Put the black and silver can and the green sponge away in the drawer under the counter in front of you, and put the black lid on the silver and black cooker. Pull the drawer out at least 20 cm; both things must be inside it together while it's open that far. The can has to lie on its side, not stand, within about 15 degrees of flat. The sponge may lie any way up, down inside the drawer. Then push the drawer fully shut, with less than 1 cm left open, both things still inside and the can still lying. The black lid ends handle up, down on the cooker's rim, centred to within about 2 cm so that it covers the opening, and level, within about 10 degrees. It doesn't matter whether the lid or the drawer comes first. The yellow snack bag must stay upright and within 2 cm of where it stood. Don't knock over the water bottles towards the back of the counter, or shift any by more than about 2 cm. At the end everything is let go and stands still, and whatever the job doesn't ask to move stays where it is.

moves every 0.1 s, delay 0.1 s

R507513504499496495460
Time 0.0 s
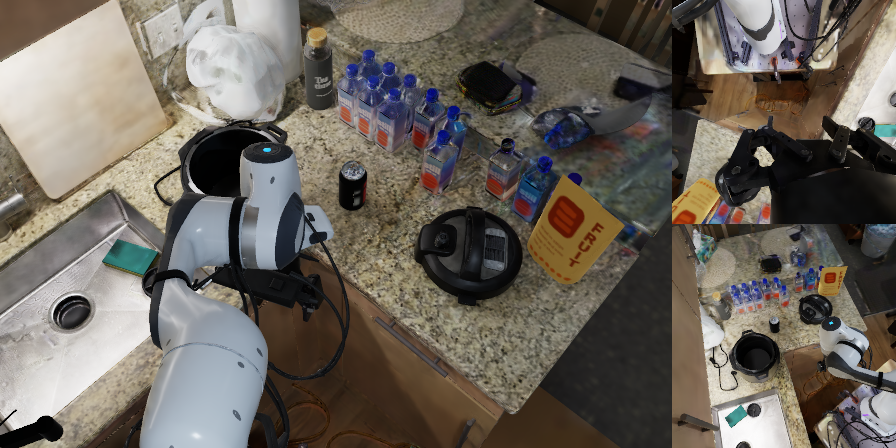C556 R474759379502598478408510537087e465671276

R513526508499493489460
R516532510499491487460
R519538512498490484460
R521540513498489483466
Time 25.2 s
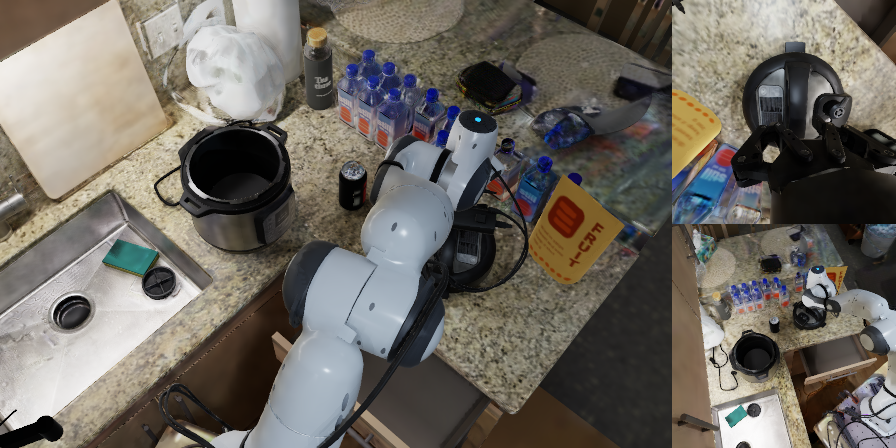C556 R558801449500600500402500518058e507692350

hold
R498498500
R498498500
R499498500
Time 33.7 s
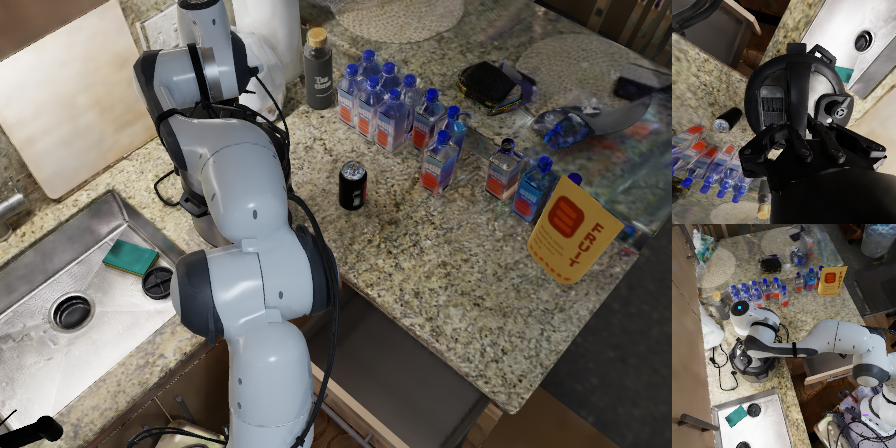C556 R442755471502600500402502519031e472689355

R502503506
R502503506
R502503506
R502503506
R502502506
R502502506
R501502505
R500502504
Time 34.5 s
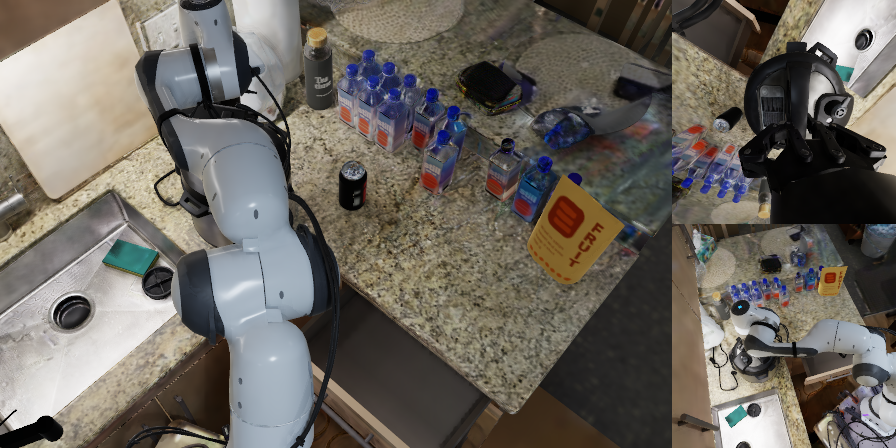C556 R442755472501600500402501519030e472689355

R499502503
R498502502
R498502501
R498502501
R498502501
R498502501
R498502501
R498502501
R498502501
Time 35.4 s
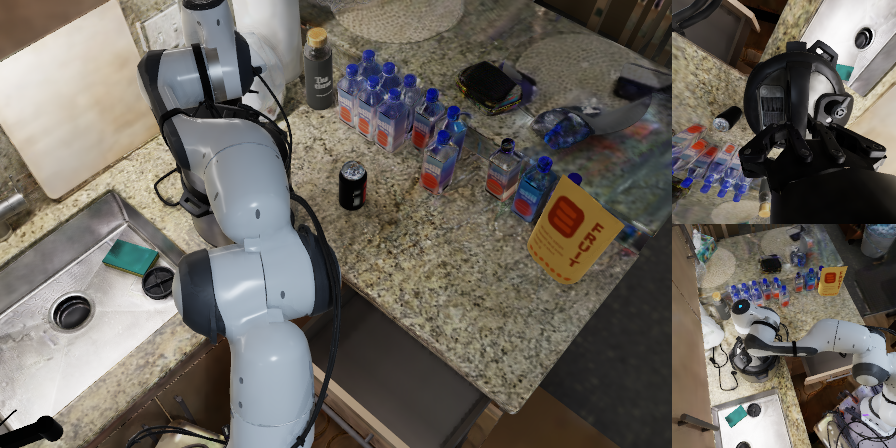C556 R443755472501600501402501519030e472689355

R498502501
R498502501
R498502500500500500535
R498502500500500500535
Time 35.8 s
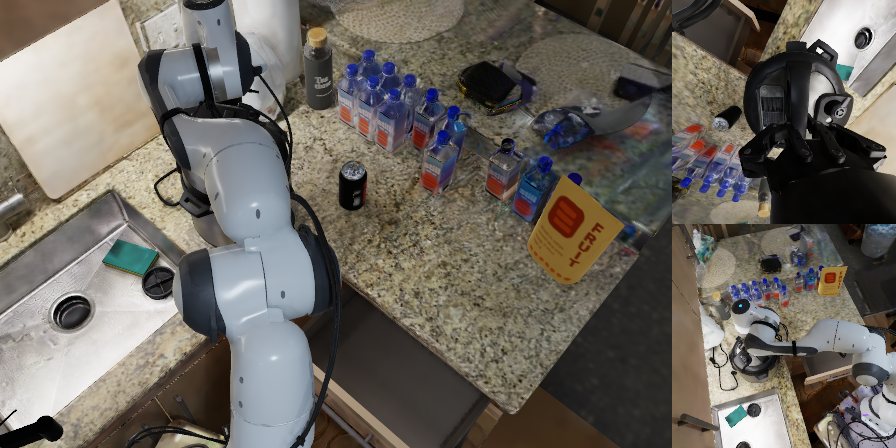C556 R443755473501600501402500519030e472690356

R499502500500500500535
R500500499500500500526
R500494497500500500517
R501490496500500499508
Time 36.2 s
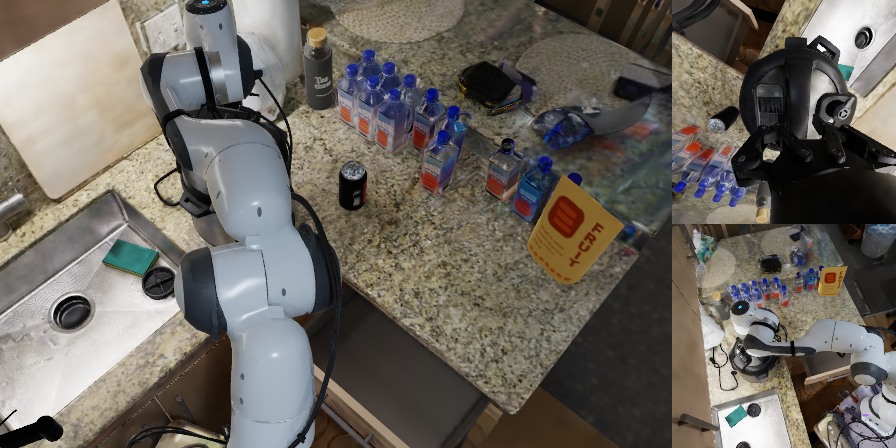C556 R442758473500600500402500518066e472691357

R501490496
R502492495
R502495494
R502497494
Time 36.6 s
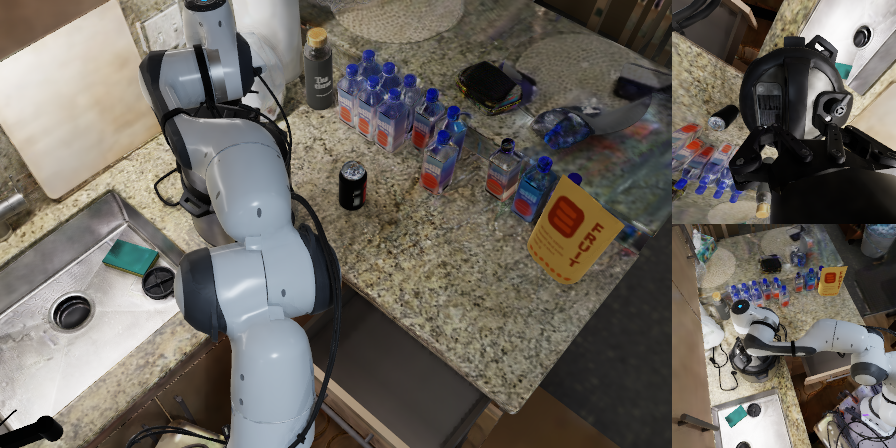C556 R442755474500600501402499518065e472690356

R502500495
R501501497
R501502498
R500489498
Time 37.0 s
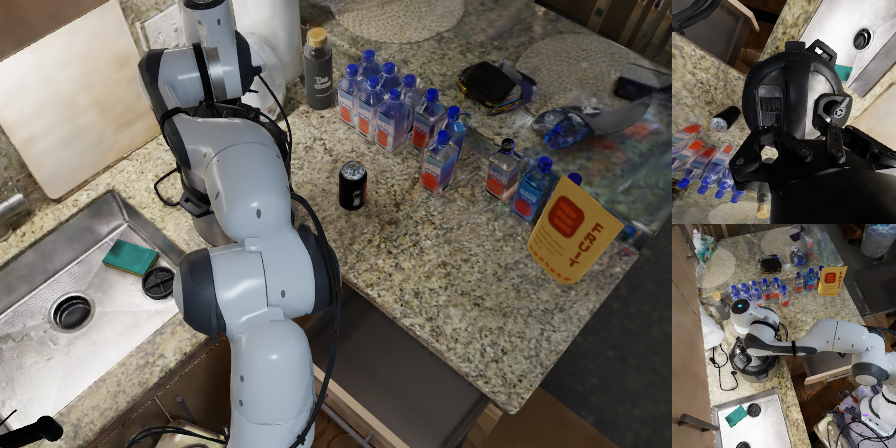C556 R442755472500600500402500518065e472690356

R499477498500499500500
R498466499
R497459500501498500500
R489465497502494500500
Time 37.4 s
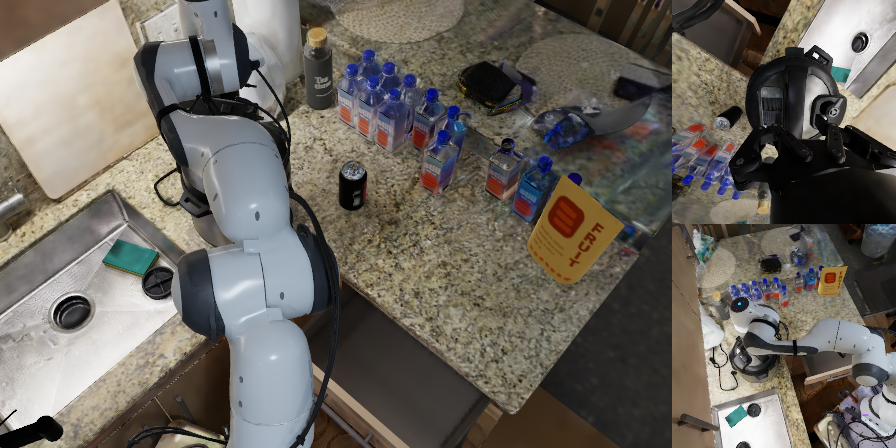C556 R442748471501600500402501518065e471689355

R483473494502490500500
R478481490502488499500
R476485488501487499500
R471489484502484498500
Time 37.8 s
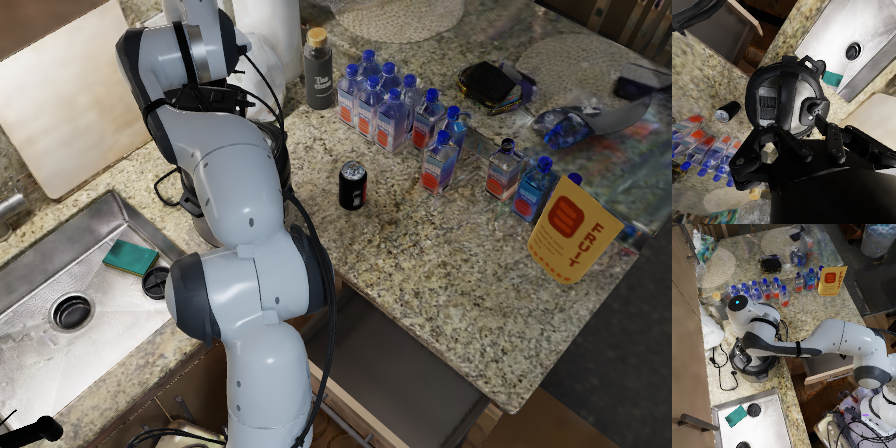C556 R435740468500600501400500507065e469688353

R468492480502481498500
R470496480502482497500
R470500478503481497500
R469503477504480497500
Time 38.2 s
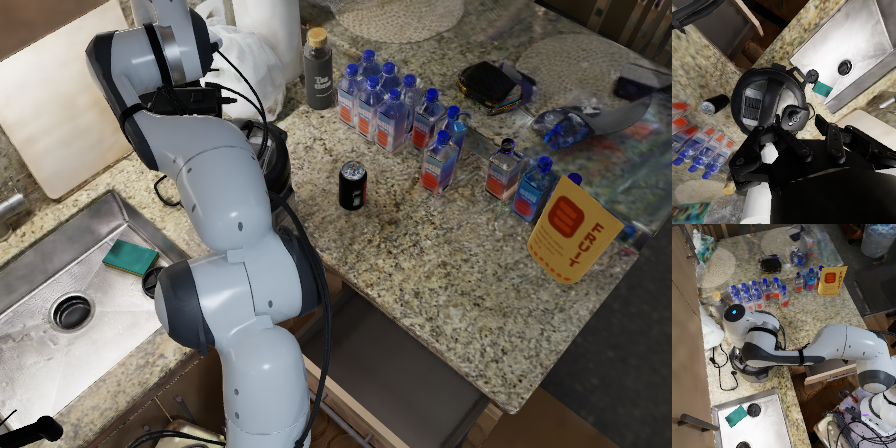C556 R424737462500600502401500489065e467685350

R474505482504482497500
R473510482505481497500
R471514483506480497500
R474516485506482497500
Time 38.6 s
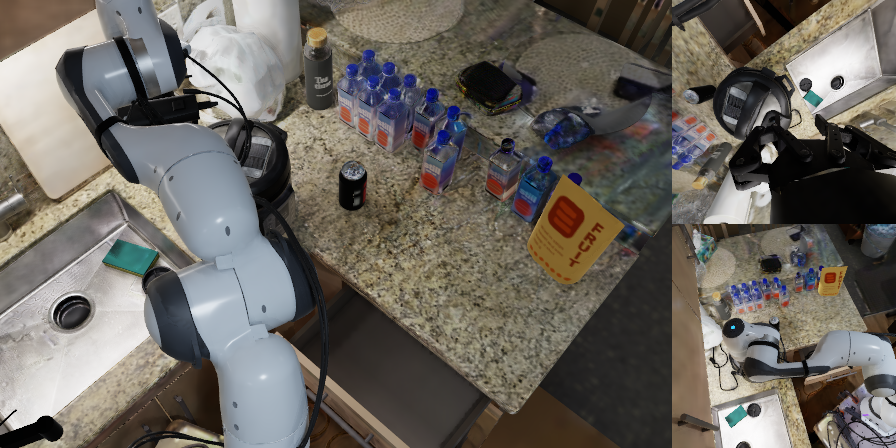C556 R414738455500600503405501469065e465682346

R475523486506482497500
R476528487506481497500
R478530488506481497500
R478535489506482497500
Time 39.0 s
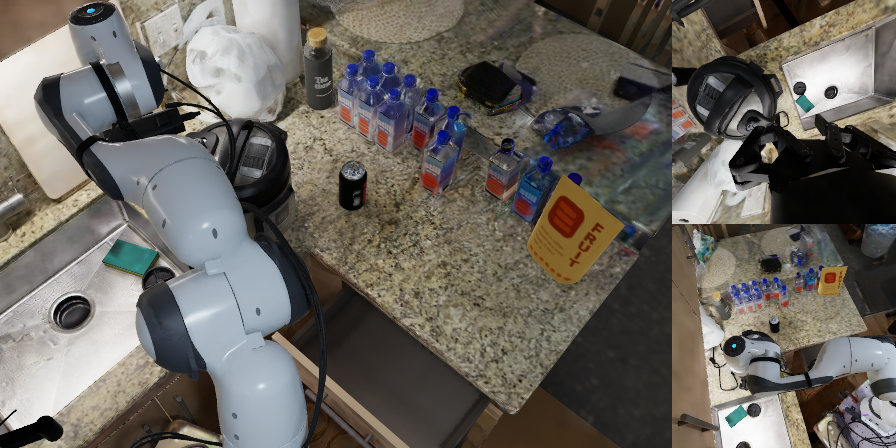C556 R404745449500600505412502452065e464680343

R479538491506483497500
R478540492506484497500
R484532495506487498500
R483533498506487498500
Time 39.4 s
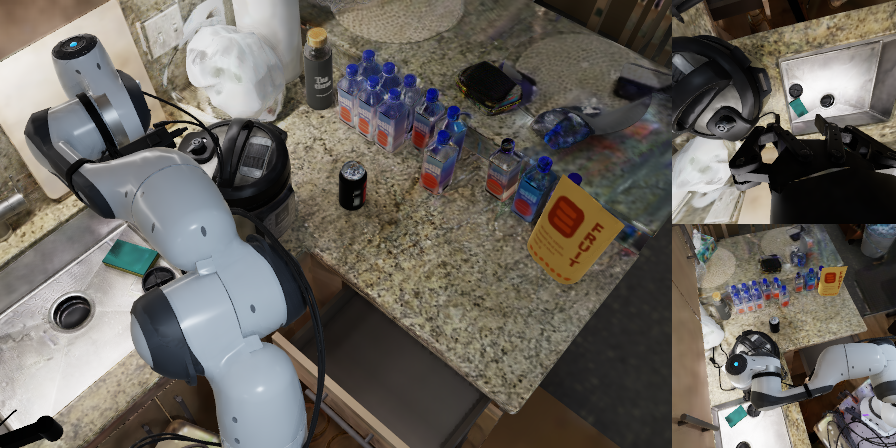C556 R397756445501600506421505439065e463680341

R481534500506487499500
R477538502506486499500
R479533503505488499500
R476535506504488500500
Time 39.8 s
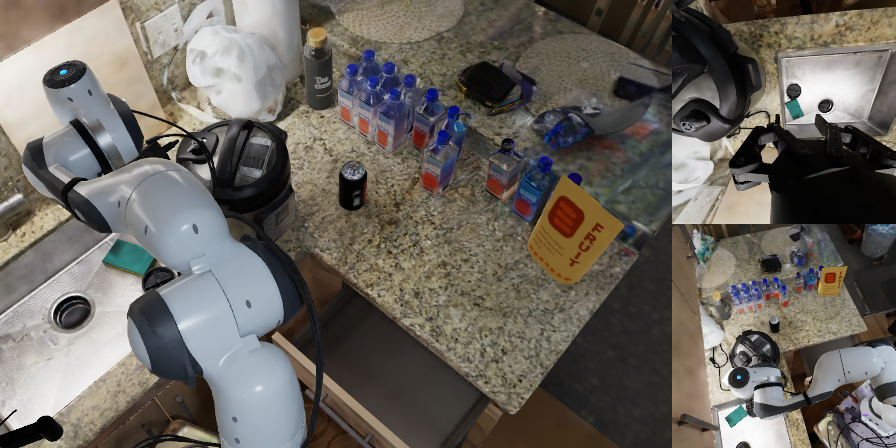C556 R392765443502600509429508430065e462681342

R473537508504487500500
R469540510504486500500
R473535510504488501500
R471536511504488501500
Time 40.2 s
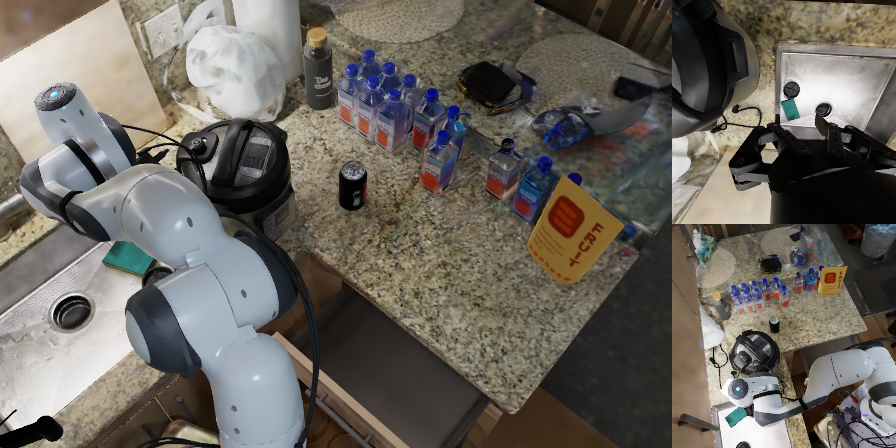C556 R386775443502599510438509422065e459684346

R470536513504487501500
R467538515504486501500
R470532514504489501500
R469534517504489502500
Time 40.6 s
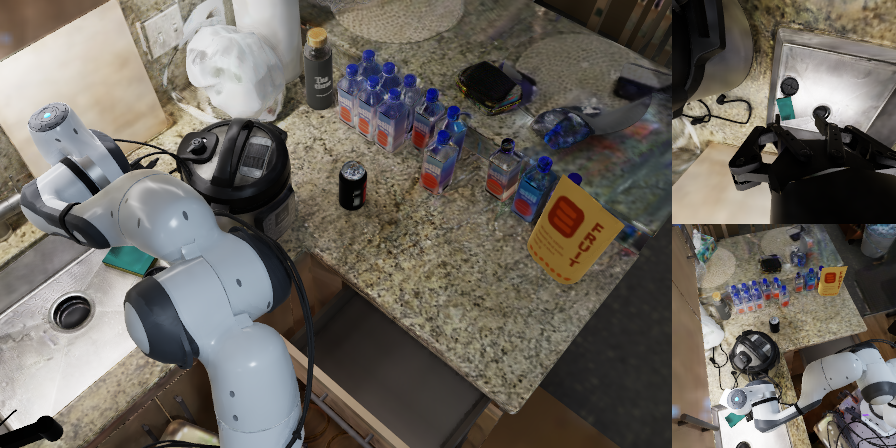C556 R379785443502599512447511416065e457688351

R469536519504489502500
R468540521504489502500
R473534520503491502500
R475538521503493502500
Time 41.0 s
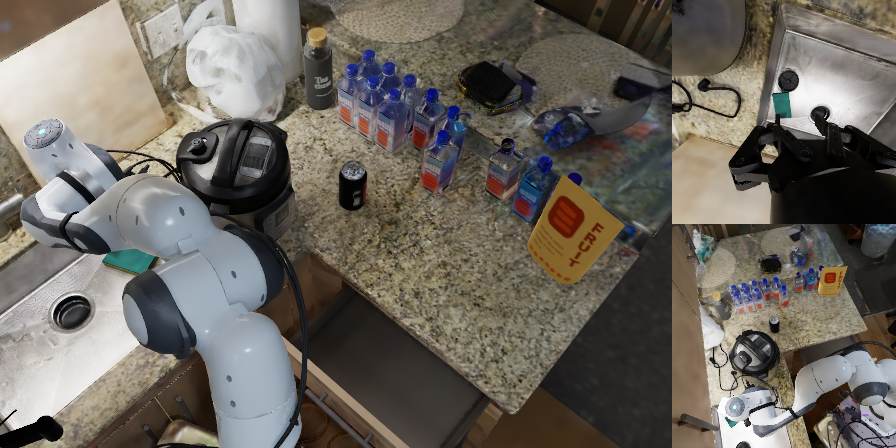C556 R373795444501599512455511411065e454694356

R478540523503494502500
R478544525504495502500
R480538523504496502500
R482540523504496502500
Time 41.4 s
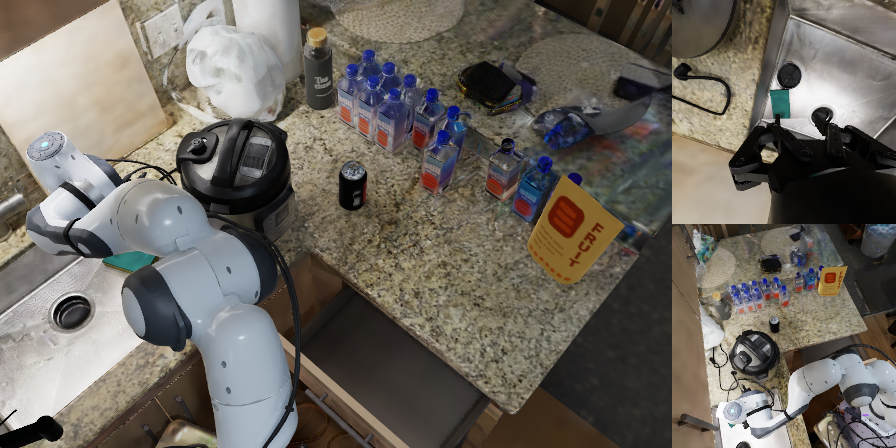C556 R370806447500599512459511409065e451701361

R484542524503496502500
R485546526503496502500
R487539524504497502500
R487541525504498502500
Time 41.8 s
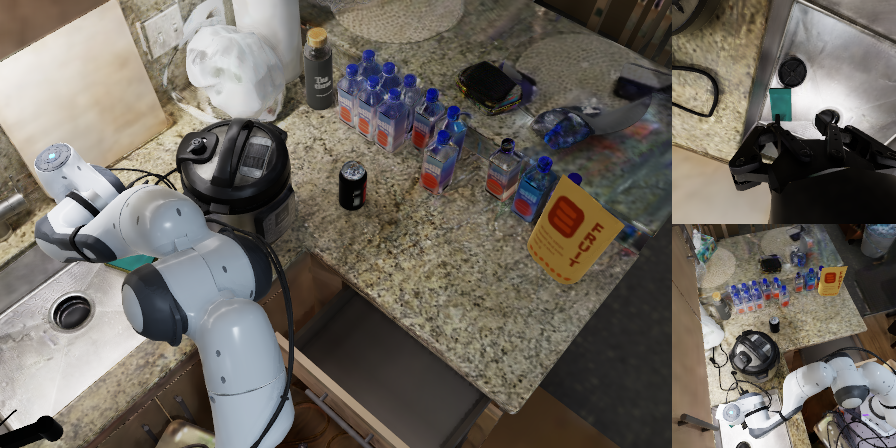C556 R368818450500599512461511408065e448709365

R488543525504498502500
R488543525504497502500
R488539524504497502500
R489535523504498502500
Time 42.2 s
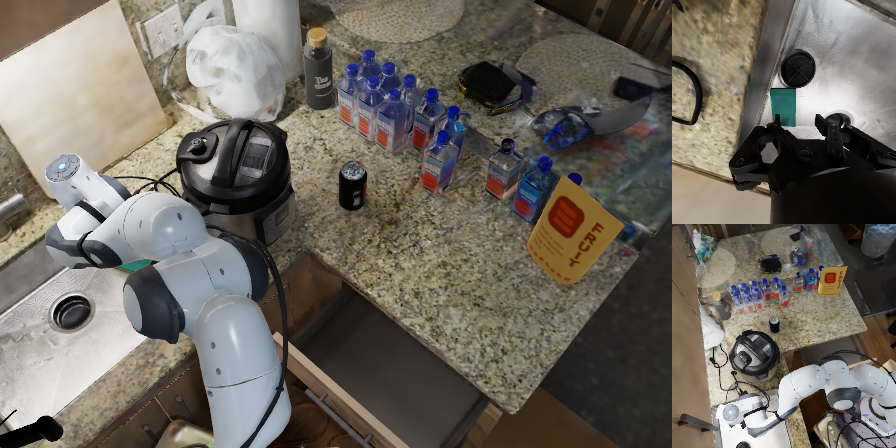C556 R368829454500599512463511408065e445717368

R489530522504498502500
R490525520504498502500
R490522519504498502500
R490519518504498502500
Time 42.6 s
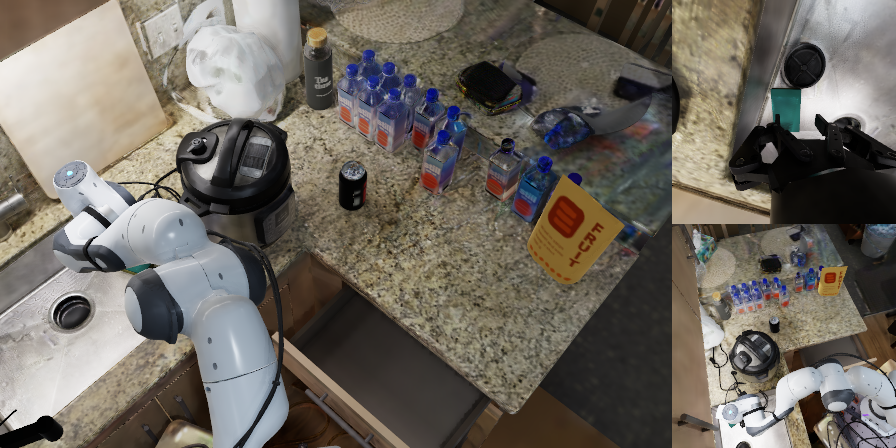C556 R367836456499599512463511408065e444724370

R491516517504498502500
R491515516504499502500
R492514515504499501500
R492514514504499501500
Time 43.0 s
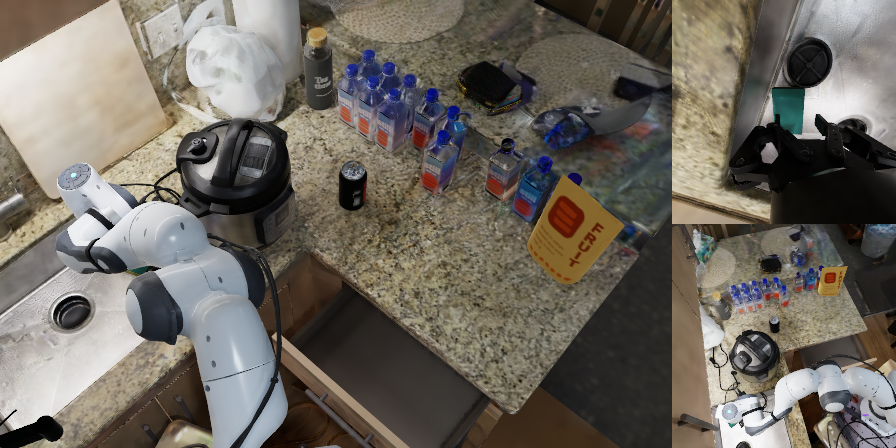C556 R367840458499599512463511408065e443728371

R492513514504498501500
R493511512504498501500
R493508512504499501500
R494506511504499501500
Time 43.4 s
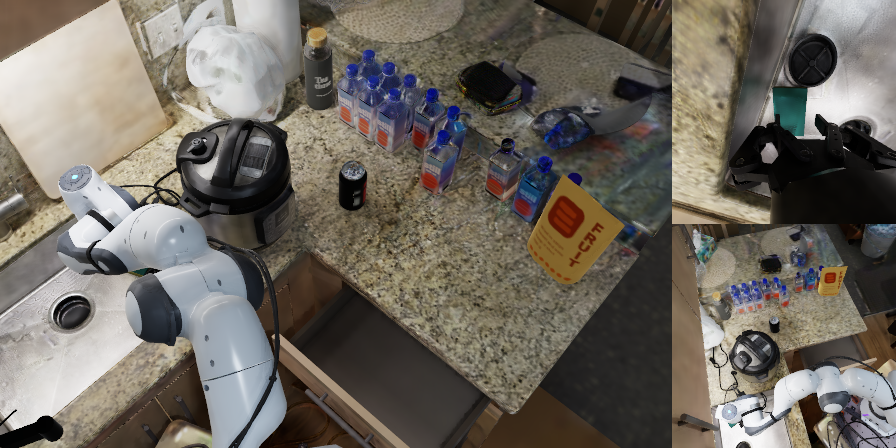C556 R367842459499599512464511407065e442730371

R494505510504499501500
R494504510504499501500
R494505509504499501500
R494505508503499501500
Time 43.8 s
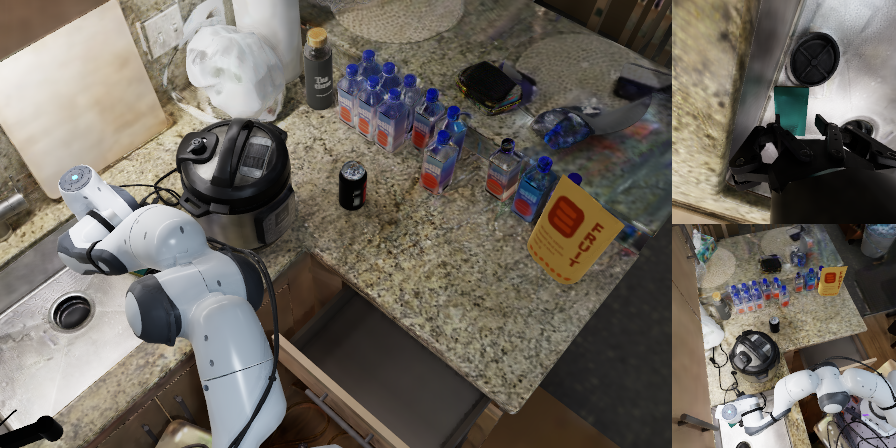C556 R366842460499599514464513407065e442731371

R496504506
R497502504
R499500502
hold
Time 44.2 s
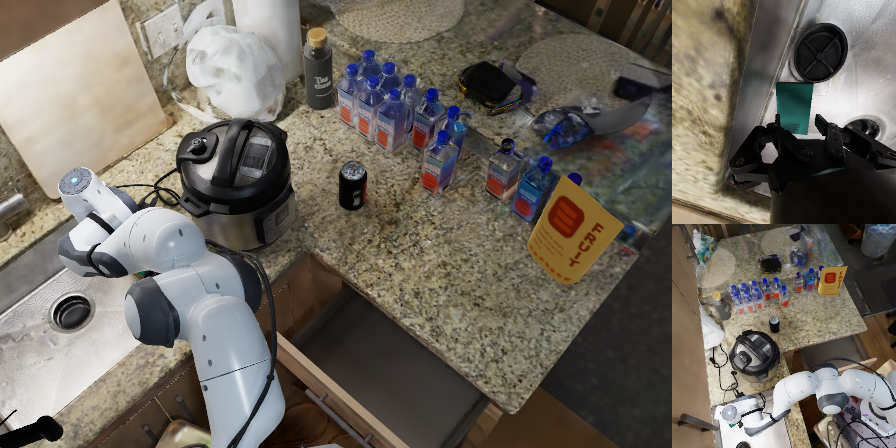C556 R365843461498599516465514407065e441733371

hold
hold
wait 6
R497510501500498497521
R493519502501497494521
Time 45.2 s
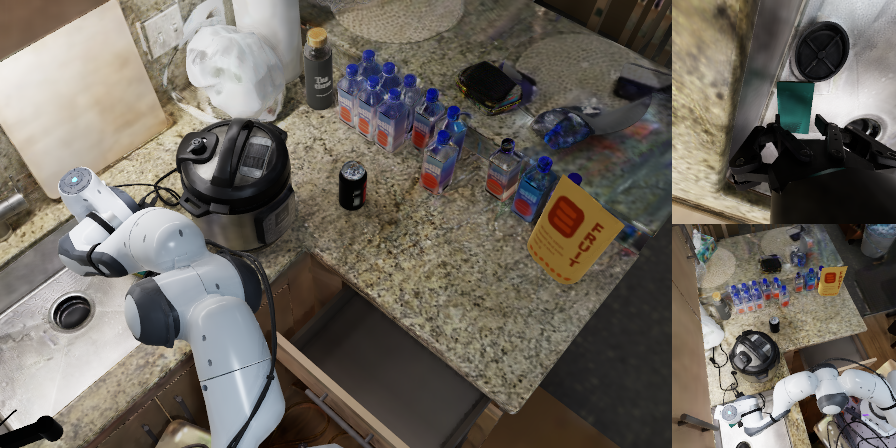C556 R365843462498599516465514407068e440734371

R491525504501496492519
R492521505501497494510
R495520507501498496500
R500518508500499497500
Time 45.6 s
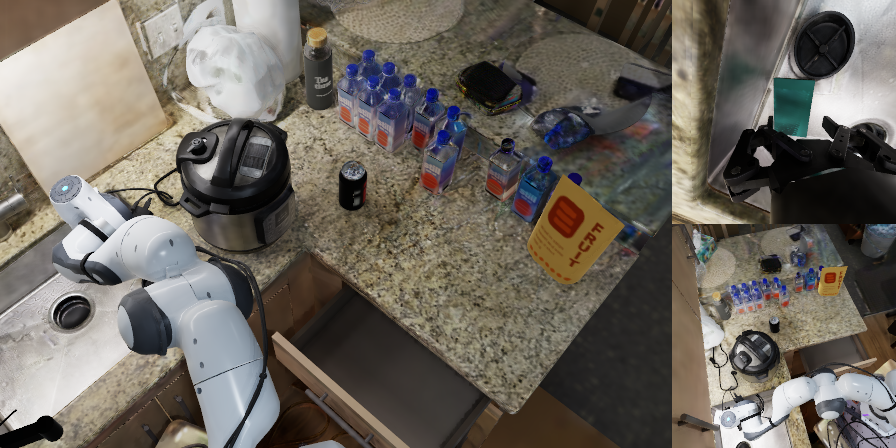C556 R362849461502598518469517406087e437739370

R503517509
R504515508
R502514506
R502513504
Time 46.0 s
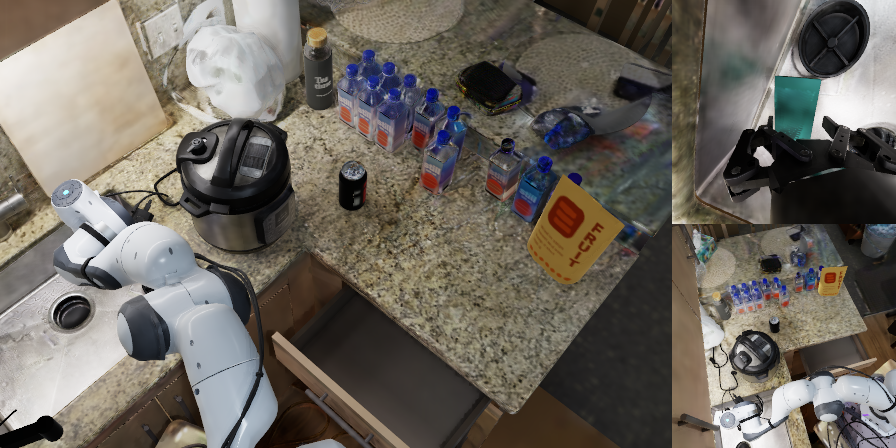C556 R362853463503598518470518406087e435745370

R501513504
R501512503
R502510503
R502507502
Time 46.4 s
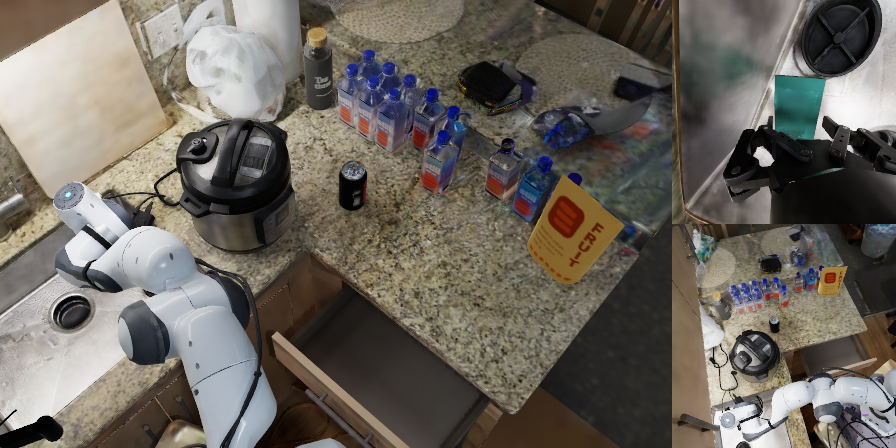C556 R362856463503598518470518406087e434748370

R502504502
R503503501
R503502501
R502502500
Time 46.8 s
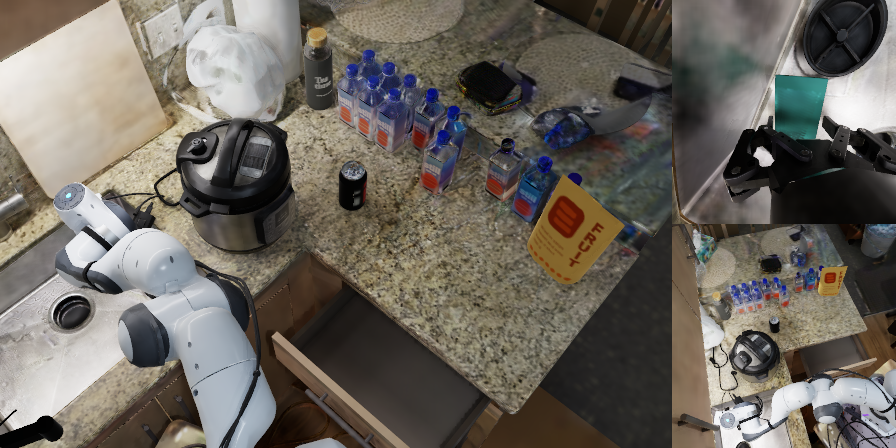C556 R362856464504598518470518406087e434750369

R501502500
hold
hold
hold
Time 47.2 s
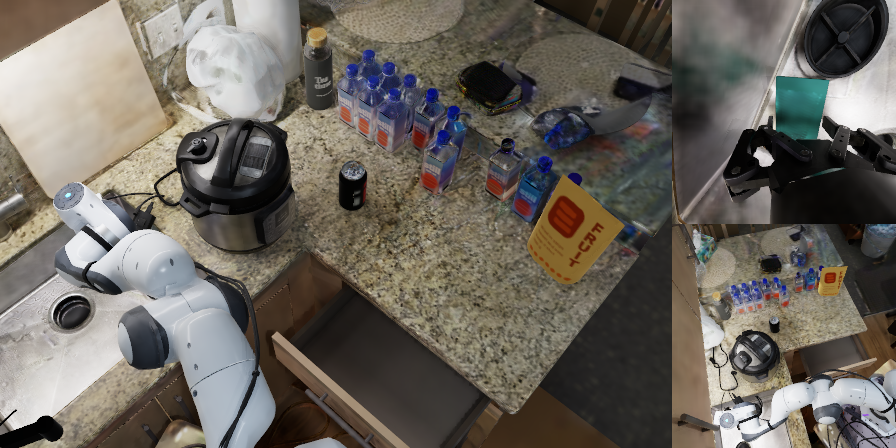C556 R363857464505598517470518406087e434751369

hold
hold
hold
R500500499500500500460
R500500499500500500460
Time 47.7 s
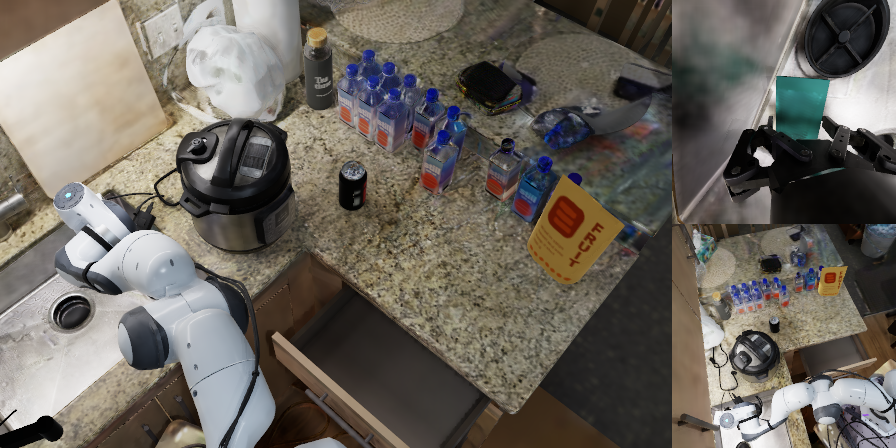C556 R363857464505598517470518406085e433752369

R500500499500500500460
R500500499500500500460
R500501498500500499460
R500501498500500500460
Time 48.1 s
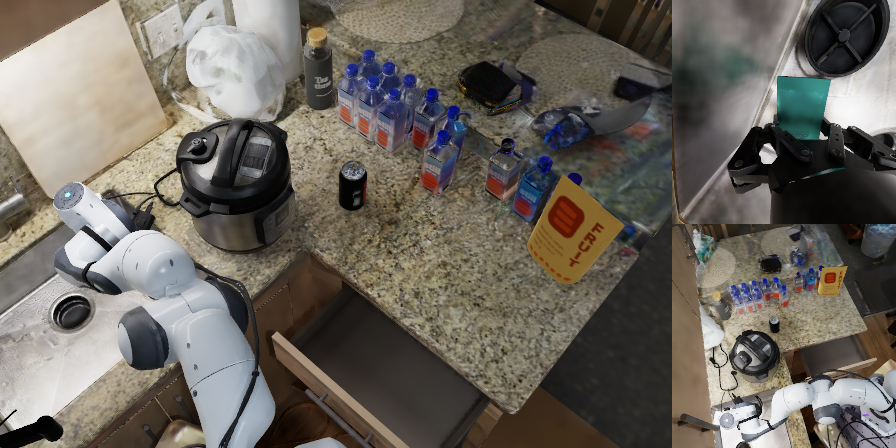C556 R362857464505598518470518406071e433752369

R500501498500500500460
hold
hold
hold
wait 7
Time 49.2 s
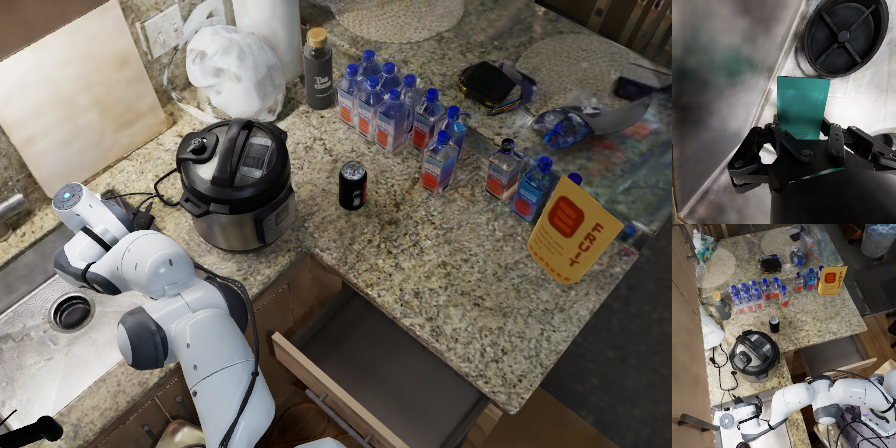C556 R362857464505598518471518406071e433751369

hold
hold
hold
hold
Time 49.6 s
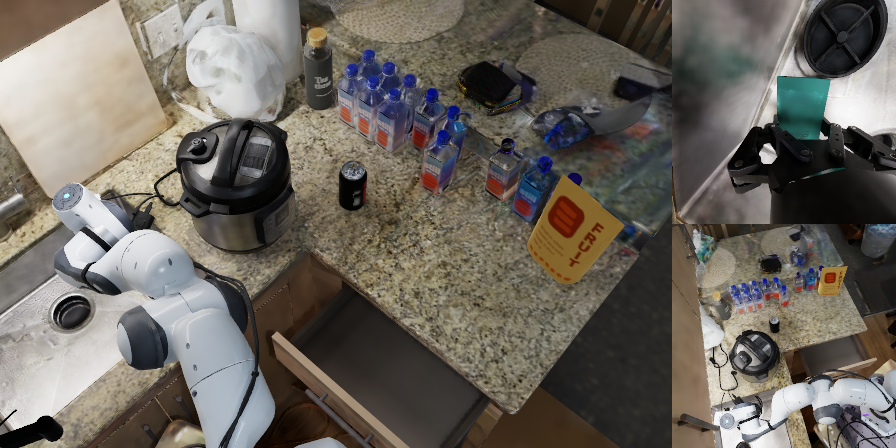C556 R362857464505598518471518406071e433750369

R500489497
R500477494
R500466491
R500455491
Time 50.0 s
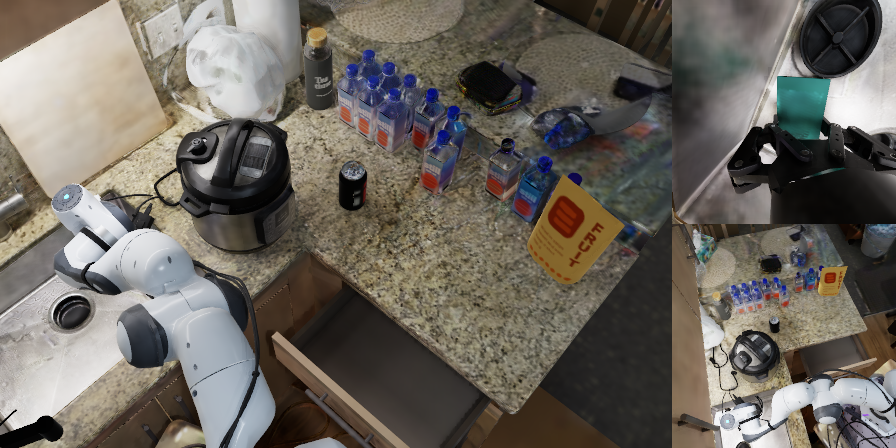C556 R362856462505598517470518406071e434746369

R502448488
R504447485500501500490
R505449481
R505451478500501500490
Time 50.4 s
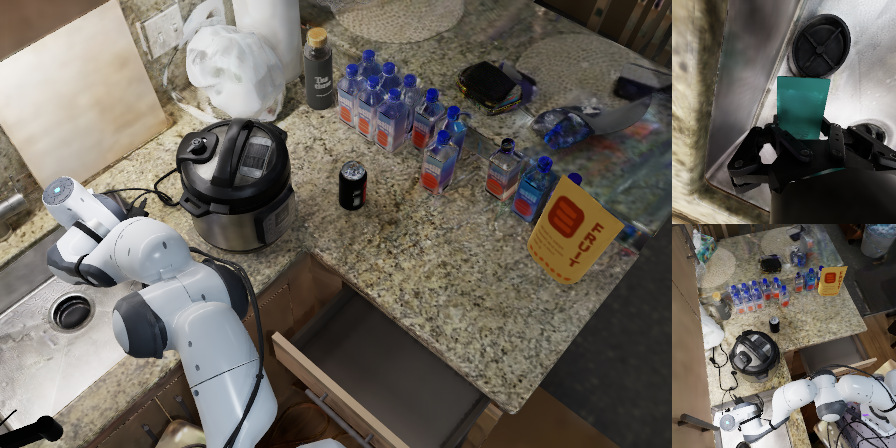C556 R363844459506598518469519407071e436734369

R509442470500502501490
R512433462500503501490
R519425456499506501490
R516439465500504501490
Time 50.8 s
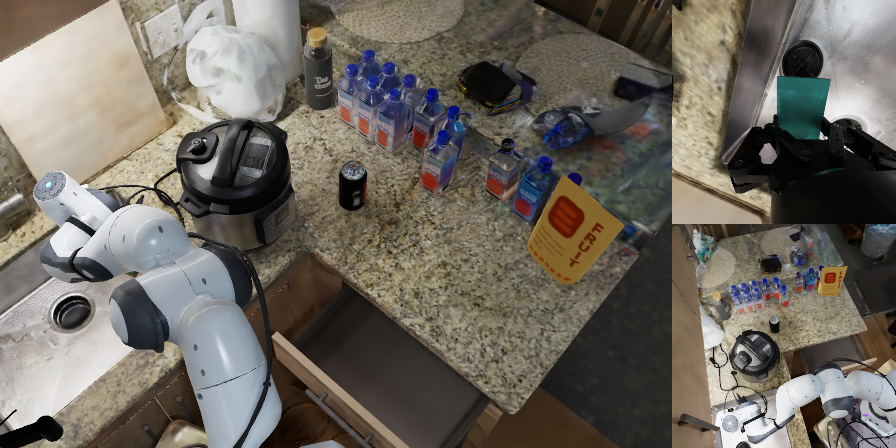C556 R365831451506598517465518408071e440718366

R520438462500506501490
R530443459500511501490
R538444454500516502490
R543453458500518502490
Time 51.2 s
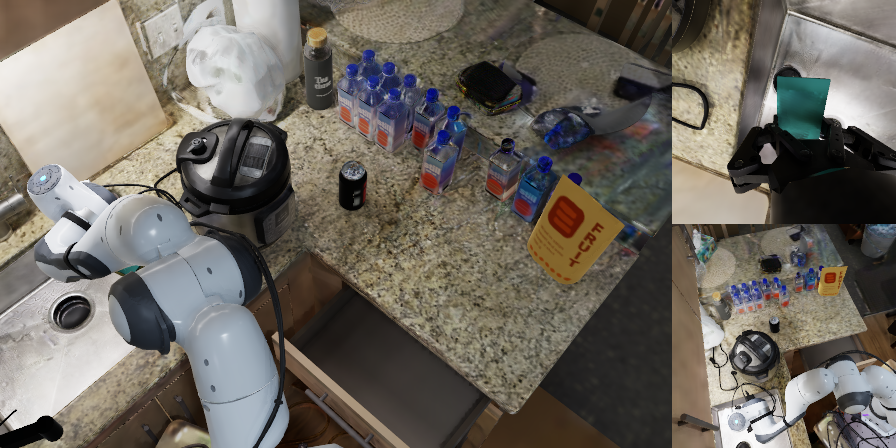C556 R374817441508599514454516413071e447701358

R544462462500518502490
R541470467501517502490
R525478477502511502490
R522482479502511502490
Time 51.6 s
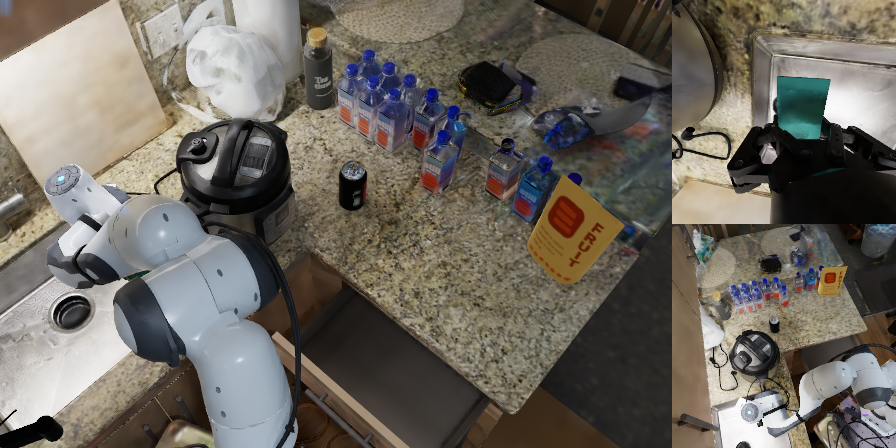C556 R389811431510599511437514423071e454688350

R522483479501512503490
R527483478501514503490
R519483486502509502490
R521482486503510502490
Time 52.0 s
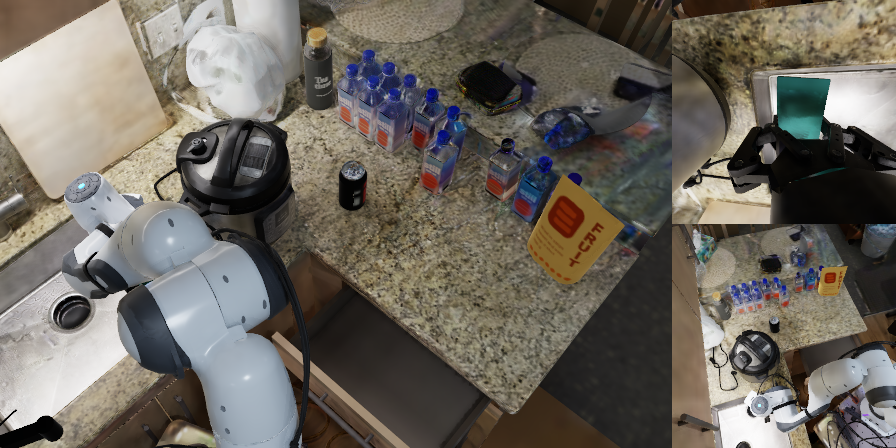C556 R399810424510599507426512433071e458682344

R522483485502511502490
R527484482502513502490
R532484482502515502490
R534484482502515502490
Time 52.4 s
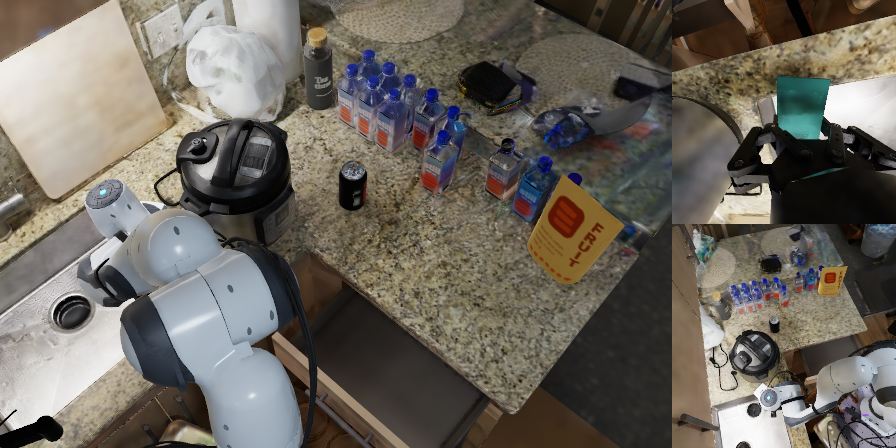C556 R409810418510599505417511446071e462678337

R533484482503515502490
R533484484503515502490
R533485485503515501490
R532485487502515501490
